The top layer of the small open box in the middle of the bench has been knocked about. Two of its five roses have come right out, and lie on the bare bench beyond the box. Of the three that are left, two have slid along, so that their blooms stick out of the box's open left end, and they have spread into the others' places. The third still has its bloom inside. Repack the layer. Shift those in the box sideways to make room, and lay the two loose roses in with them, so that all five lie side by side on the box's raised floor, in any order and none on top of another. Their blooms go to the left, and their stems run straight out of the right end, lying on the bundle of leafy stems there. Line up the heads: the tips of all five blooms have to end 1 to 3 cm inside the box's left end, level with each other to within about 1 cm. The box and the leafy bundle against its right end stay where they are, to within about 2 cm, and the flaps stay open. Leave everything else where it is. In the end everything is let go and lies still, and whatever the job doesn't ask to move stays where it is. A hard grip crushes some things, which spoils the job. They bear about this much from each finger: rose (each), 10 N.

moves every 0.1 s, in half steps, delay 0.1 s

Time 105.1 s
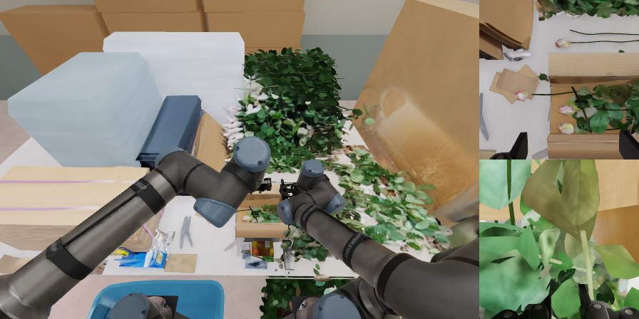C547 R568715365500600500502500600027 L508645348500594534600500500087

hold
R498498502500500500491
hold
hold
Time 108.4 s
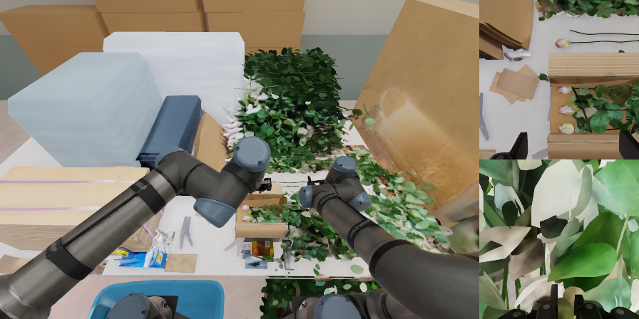C547 R598714369500600500501500600013 L508645348500594534600500500087

R500500498
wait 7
R500480498
R500458500
R489422515500498500514
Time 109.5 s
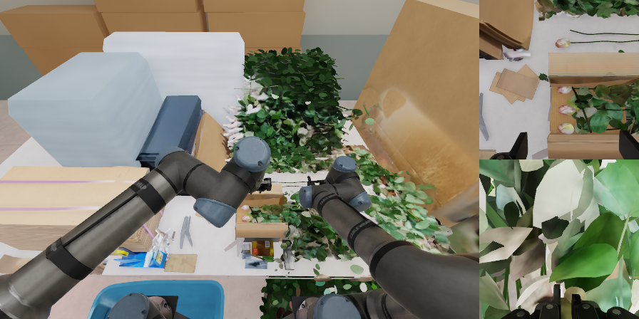C547 R598713368500600499502501600012 L508645348500594534600500500087

R478392535502498500514
R455382562502498500514
R436380585502500500513
R423386602
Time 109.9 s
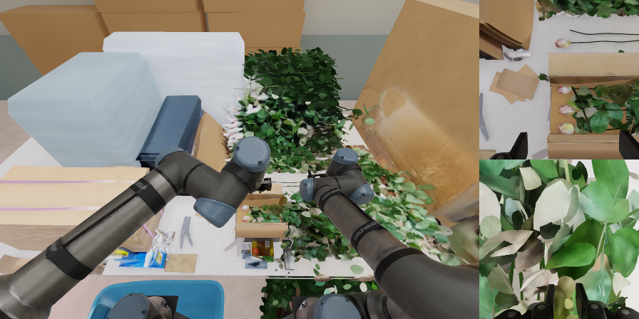C547 R595702372500600499501501600026 L508645348500594534600500500087

R415392610
R421408602
R428420592
R449444567
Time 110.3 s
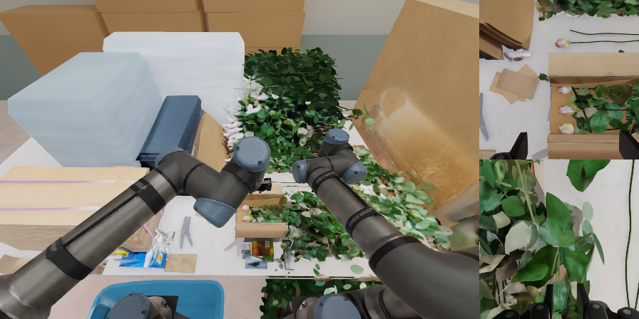C547 R585690384500600500502500600025 L508645348500594534600500500087

R466462544
R481478527
R489486515
R495492510
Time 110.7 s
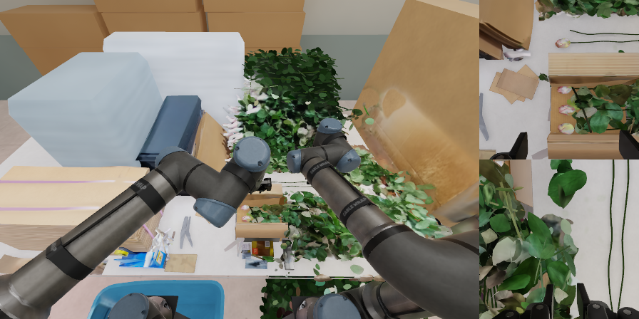C547 R582686389500600500502500600025 L508645348500594534600500500087

R496494508
R498496506
R498498504
hold
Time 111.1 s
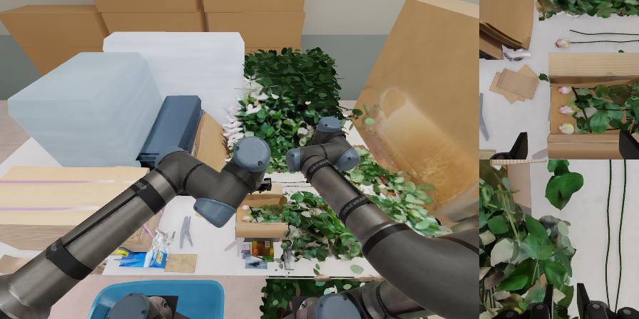C547 R581685390500600500502500600025 L508645348500594534600500500087

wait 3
R491520518
R467568564
R436638615
R408702655500502500500
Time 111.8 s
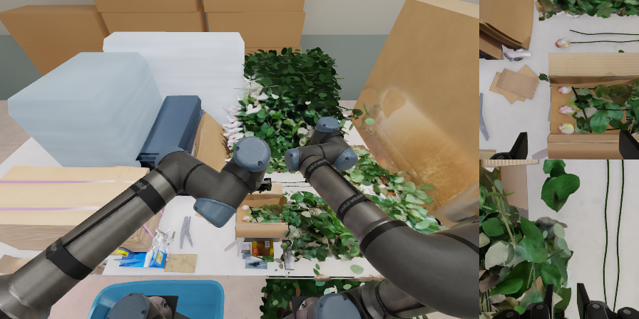C547 R579689394500600500501500600025 L508645348500594534600500500087

R418676632
R414694624
R429666596
R447624567
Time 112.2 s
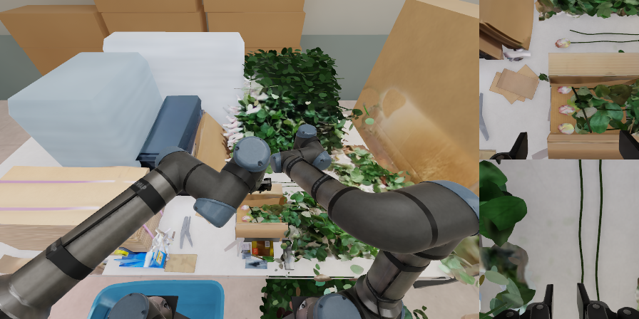C547 R569712411500600500502500600025 L508645348500594534600500500087

R466582542
R481546523
R491522510
R496508504
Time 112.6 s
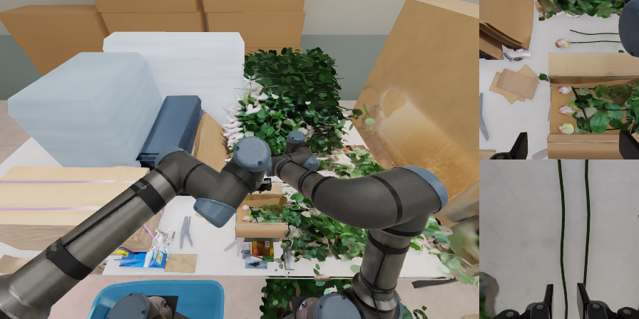C547 R564722416500600500502500600025 L508645348500594534600500500087

hold
R504494496
R504492496
R504492496
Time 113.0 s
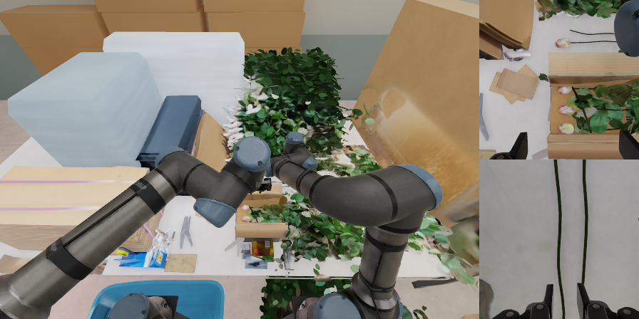C547 R564723416500600500502500600025 L508645348500594534600500500087

R504492496
R504494496
R504498496
hold
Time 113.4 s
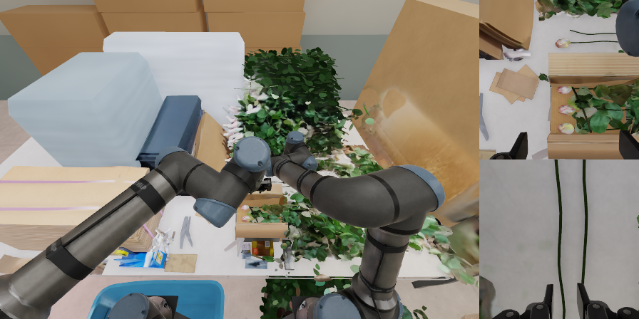C547 R564722416500600500502500600025 L508645348500594534600500500087

hold
R500504498
hold
hold
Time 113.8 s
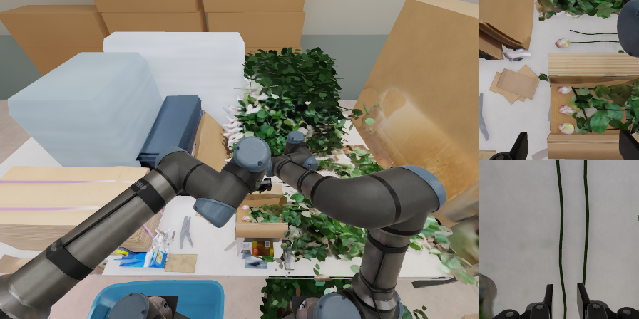C547 R565722416500600500502500600025 L508645348500594534600500500087

hold
R498530500
R500580498
R500604496
R500592496
R500566496
R500538498
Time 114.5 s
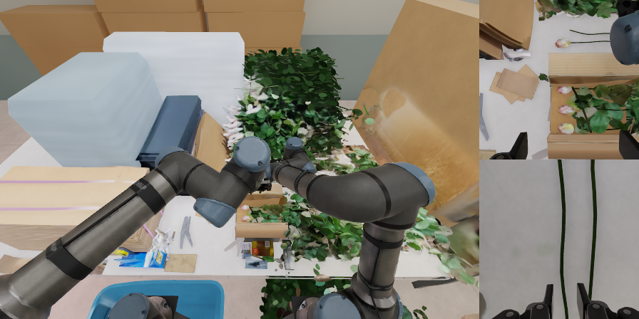C547 R565733415500600500502500600025 L508645348500594534600500500087

R500518498
R498506500
hold
R498494500
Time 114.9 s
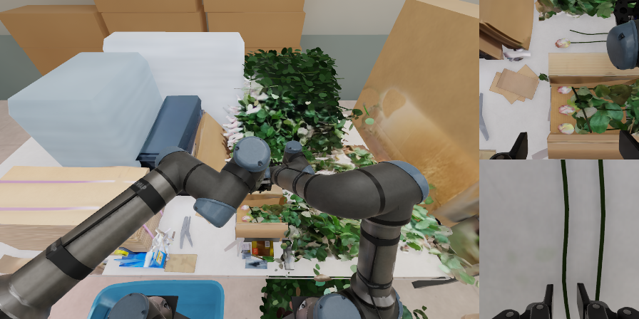C547 R565736415500600500502500600025 L508645348500594534600500500087

R500492500
R500492500
R500492500
R500492502
R500494504
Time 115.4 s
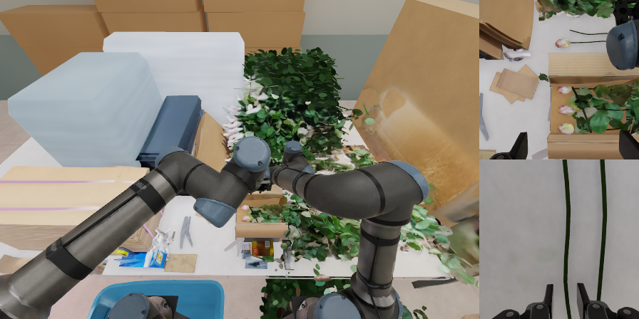C547 R565736414501600500502500600025 L508645348500594534600500500087

R500496504
R500498504
hold
hold
